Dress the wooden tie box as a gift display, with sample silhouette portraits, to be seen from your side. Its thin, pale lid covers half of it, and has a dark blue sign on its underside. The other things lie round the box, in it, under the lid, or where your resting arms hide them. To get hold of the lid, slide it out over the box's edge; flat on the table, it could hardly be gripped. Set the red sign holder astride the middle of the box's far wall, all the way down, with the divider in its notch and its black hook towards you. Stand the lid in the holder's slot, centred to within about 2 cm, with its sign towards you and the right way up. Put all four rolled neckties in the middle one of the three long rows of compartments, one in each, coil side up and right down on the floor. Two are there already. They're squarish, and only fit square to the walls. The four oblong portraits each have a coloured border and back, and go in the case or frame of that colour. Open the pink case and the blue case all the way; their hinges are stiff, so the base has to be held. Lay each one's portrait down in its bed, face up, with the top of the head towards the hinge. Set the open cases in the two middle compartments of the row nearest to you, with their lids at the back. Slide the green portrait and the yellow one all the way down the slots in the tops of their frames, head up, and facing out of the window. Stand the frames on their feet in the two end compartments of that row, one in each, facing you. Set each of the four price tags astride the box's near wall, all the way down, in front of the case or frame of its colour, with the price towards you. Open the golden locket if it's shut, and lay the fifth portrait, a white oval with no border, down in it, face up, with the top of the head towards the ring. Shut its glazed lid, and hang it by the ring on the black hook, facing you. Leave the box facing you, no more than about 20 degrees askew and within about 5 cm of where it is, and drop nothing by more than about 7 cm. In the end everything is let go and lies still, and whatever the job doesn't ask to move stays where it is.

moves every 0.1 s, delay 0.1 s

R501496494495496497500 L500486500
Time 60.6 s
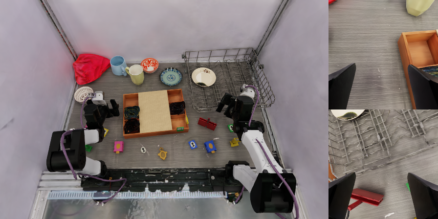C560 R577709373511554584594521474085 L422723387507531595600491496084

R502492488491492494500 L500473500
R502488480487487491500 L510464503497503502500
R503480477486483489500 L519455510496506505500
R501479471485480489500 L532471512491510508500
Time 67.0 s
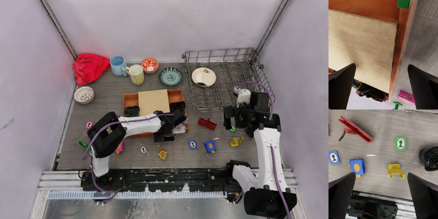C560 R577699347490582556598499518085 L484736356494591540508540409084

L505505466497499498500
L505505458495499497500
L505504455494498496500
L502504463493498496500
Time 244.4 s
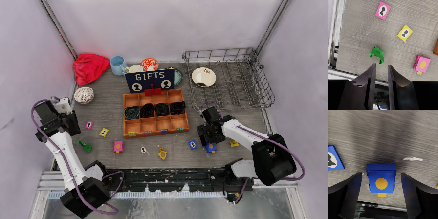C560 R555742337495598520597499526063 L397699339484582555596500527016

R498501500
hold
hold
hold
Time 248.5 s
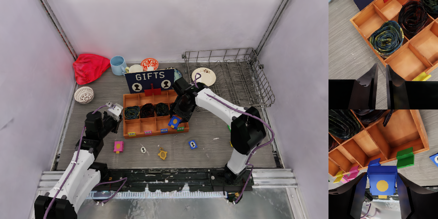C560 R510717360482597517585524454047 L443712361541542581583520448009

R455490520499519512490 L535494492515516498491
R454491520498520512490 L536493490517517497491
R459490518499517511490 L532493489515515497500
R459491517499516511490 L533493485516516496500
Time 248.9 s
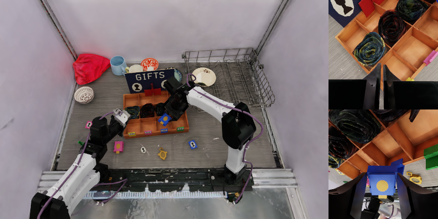C560 R499718364479596516575527439047 L453713357554533577575524438000

R463491515499515510490 L532491484516516495500
R469489513499513509490 L529492484515515496500
R477487511501509508490 L528493490513512496500
R486486508502505506490 L525492496512509496500
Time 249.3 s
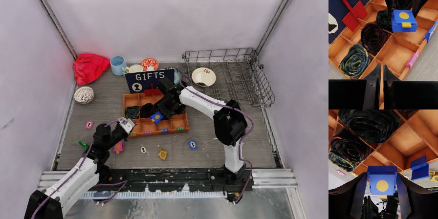C560 R490720367476596516564528429047 L462714353566524571566528430000

R491485507503503505490 L524493499511508496500
R492485507503501504490 L515496501508504497500
R492485506503501504490 L510493505508501497500
R492485506503500504490 L508489507508500497500
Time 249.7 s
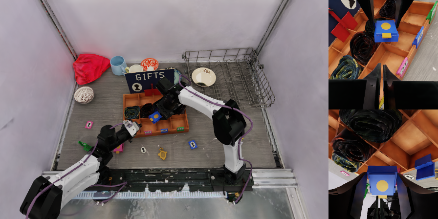C560 R489720367475596516562528427047 L468715352572521566560529426000

R493487505503500503490 L508492508507500498500
R496491503502500502490 L508494508505499498500
R498495501 L508492508505499498500
R499497500 L509487509507499497500
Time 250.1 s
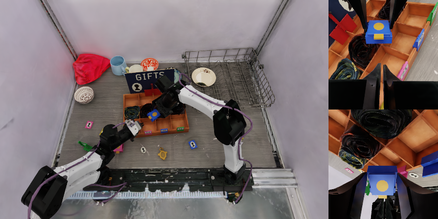C560 R487717369473594518561531427047 L470716353572520566559530425000

R500498500 L508485509507499497500
R500498500 L506484508507499497500
R500498500 L505482507507499496500
R500498500 L505481506507499496500
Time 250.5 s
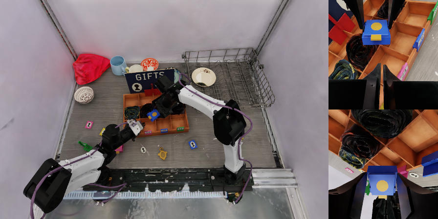C560 R487717369472594518560532427047 L472717354572521566559531425000

R500498500 L504483506506500496500
L504484505506500497500
L503486504505500497500
L502490503503499498500
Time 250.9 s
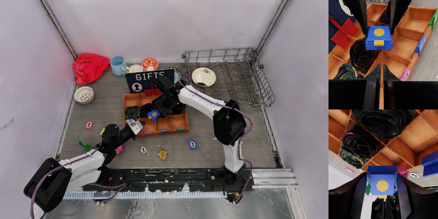C560 R487717369472594518560532427047 L473715355573517567560532427000

L501495501
hold
hold
hold
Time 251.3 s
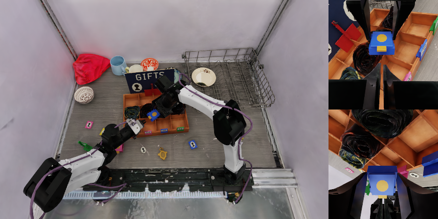C560 R487717369472594518560532427047 L473713356572515567561533428000

hold
hold
hold
L500502499
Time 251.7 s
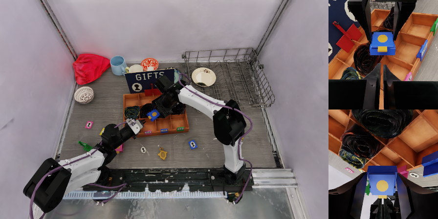C560 R487717369472594518560532427047 L473712356572514568561533428000

L500503499
L500503499
L500503499
L500503499
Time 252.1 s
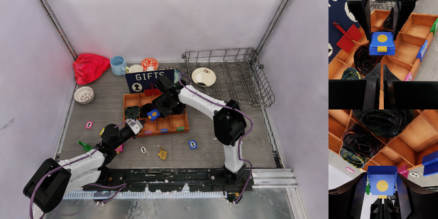C560 R487716369472594519560532427047 L473712356572514568561533428000

L500503500
L500502500
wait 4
L503501503
L506502506
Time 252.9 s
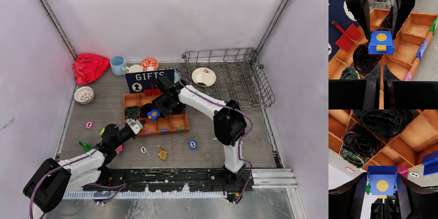C560 R487716369472594519560532427047 L473713356572515568561533428000

L508501507
L507496507
L507490507504500498500
L507488508504500498500
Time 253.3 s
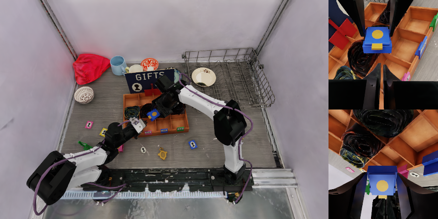C560 R487716369472594519560532427047 L475716357572519567560531426000

L508489508504500498500
L508491508503500498500
L505492506503500498500
L503492505503499498500
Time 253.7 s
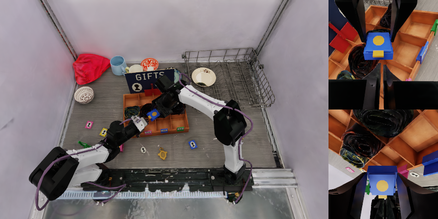C560 R487716369472594519560532427047 L477715358572519567560532426000

L502491503504500498500
L502491503503500498500
L502492502503500498500
L502492502503500498500
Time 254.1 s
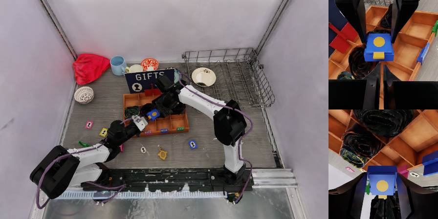C560 R487716369472594519560532427047 L477715359572519567560532427000

L501494502503500498500
L501496501
hold
hold
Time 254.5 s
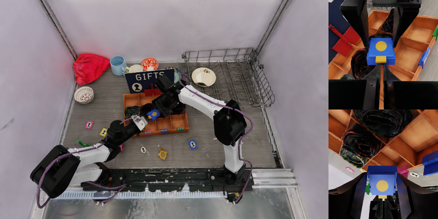C560 R487716369472594519560532427047 L477713359572516567561533427000

hold
L499503499
L499503499
L499503499
L499503499
L499503499
L499503499
L501499499
L504494498
L506489498
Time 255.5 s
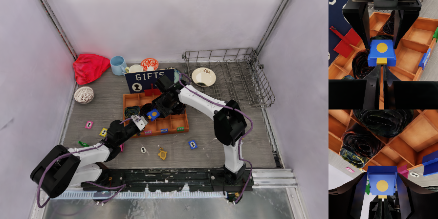C560 R487716369472594519560532427047 L478713360572515568561533428000

L507483499
L507479502
L507479502
L511483507
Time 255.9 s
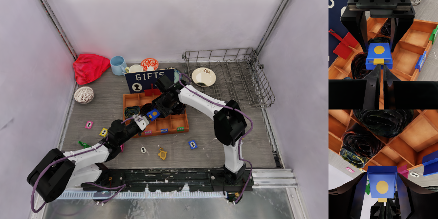C560 R487716369472594519560532427047 L480710359572516567560533427000

L514487511
L517490515
L518493516
L519490516
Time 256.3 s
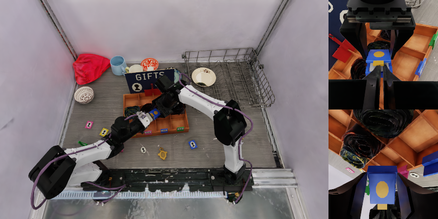C560 R487716369472594519560532427047 L483709361572519567560533427000

L519486517503500496500
L518487518504500496500
L517487517504500496500
L514486514505500496500
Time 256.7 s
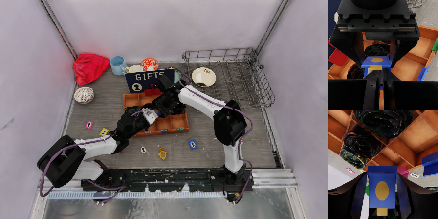C560 R487717369473594519560532427047 L487711365572521567559532426000

L512487512504500496500
R499500498 L510487512504500496500
R498500498 L510487511504500496500
R498499498 L509488512504500496500
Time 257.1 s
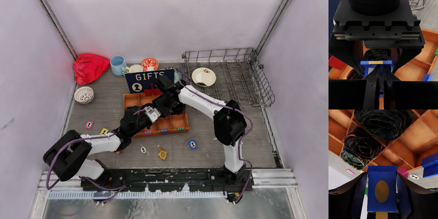C560 R487717370474594520560532427047 L489712367571521567560532426000

R498499498 L508490512504500496500
R498499497 L508491512504500496500
R497499497 L506490510503500497500
R497499496 L505490507502500497500
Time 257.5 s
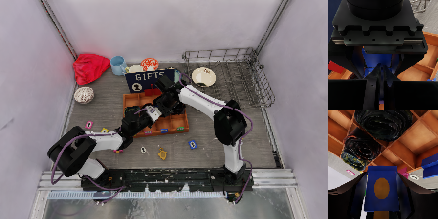C560 R488717370474594520560532427047 L491712369572519567560533427000

R497499496 L504491506
R497499497 L504490505
R497499497 L503490506
R498499497 L504490506
R498499497 L504490506
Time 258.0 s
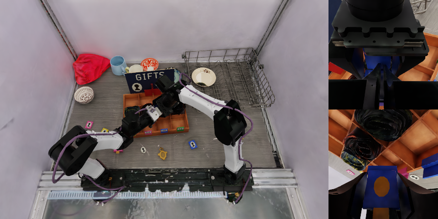C560 R488717370474594520560532427047 L491712369572518567560532427000

R497499497 L503491505502500498500
R497499496 L503491504503500498500
R496499495 L502491503503500498500
R496499495 L502491503503500498500
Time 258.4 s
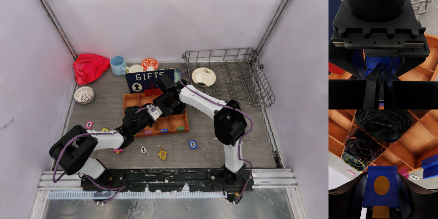C560 R488717371474594521560532427047 L492712370572519567560532427000

R496499496 L501491502503500498500
R497500496 L501493501503500499500
R497500496 L500494501
R497500496 L500494501
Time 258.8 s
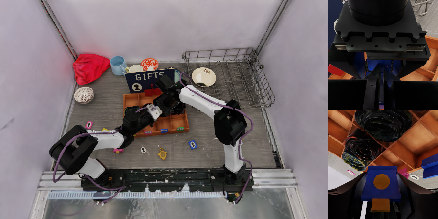C560 R488717370474594520560532427047 L492711370572518567560532427000

R497500496 L500495501
R497499496 L500496501
R497500496 L500496500
R497500497 L500497500
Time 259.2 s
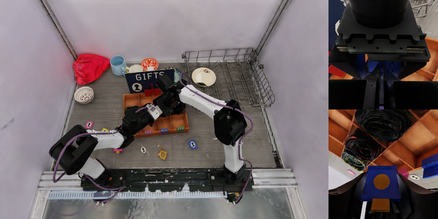C560 R488717370474594520560532427047 L492711370572517567561532427000

R497500497
R498500497
R498500497
R498500497
R498500497
R498500497
R498500497
R498500497
R498500497
R498500497 L490497490
R498500497 L481494481
R498500497 L470493472
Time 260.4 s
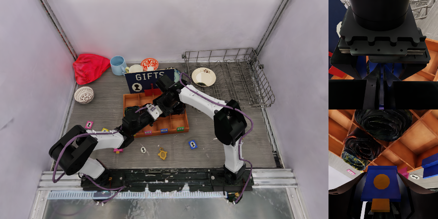C560 R487716369472594519560532427047 L492708370572514568561533428000

R504501504 L461505463497500503500
R514504516504505495490 L468516468494501505500
R520506523506507493490 L468525467491501507500
R520506522506507493490 L464538467487500510500
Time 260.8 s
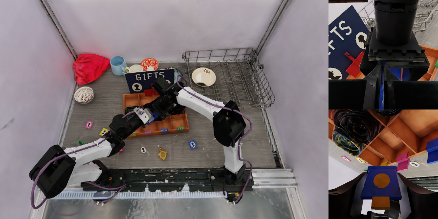C560 R481715363465593512563532429047 L485697364572503569564535432000

R518506520506506493490 L465548470485499512500
R515506515505505494490 L462552479480496514500
R509505509504503495490 L460558490474493516500
R507505503505494492490 L455565501468488518500
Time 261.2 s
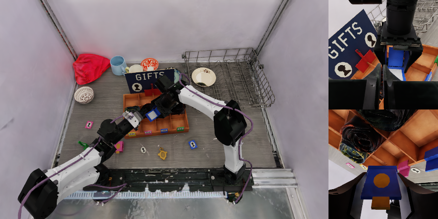C560 R485716368469594516560533427047 L475691359570500572567535435000

R505503500506487490490 L454557505467486516500
R505502498507480488490 L456548503467485514500
R502500499508477488490 L455547500466485512500
R500502498507474488490 L453548493464485511500
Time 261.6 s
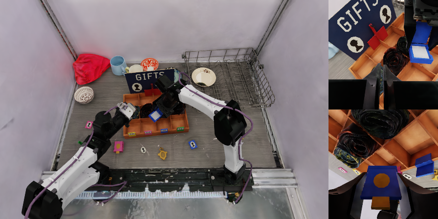C560 R489716368476595519569531434047 L461694365556519581575532441000

R500506495506473486490 L451549488463484509500
R502506495505472486490 L452547480462484507500
R503505495505472486490 L455544474462484505500
R504504495505472486490 L456541468462484503500
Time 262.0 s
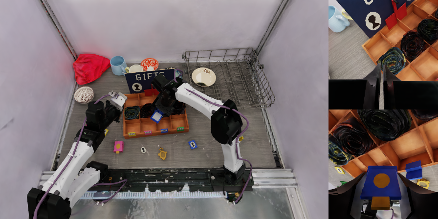C560 R490716368482596520585525454047 L446695368538537585583526451000

R504503496505473486490 L457539463462483501500
R504504497504473485490 L459537457462482500500
R505504497504472485490 L462535452462482498500
R506505498503472485490 L465532446462482497500
